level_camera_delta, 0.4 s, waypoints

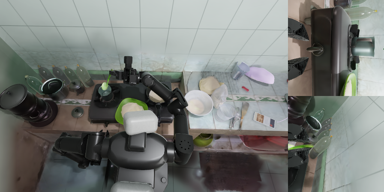R -241 898 688, -68 48 56, 73 53 43, 11. L -339 1287 356, 6 26 96, 100 0 -6, 38. Camera 1395, 0 88 48, 100 0 0

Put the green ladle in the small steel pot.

R468521513501496495489 L500500500500500500501
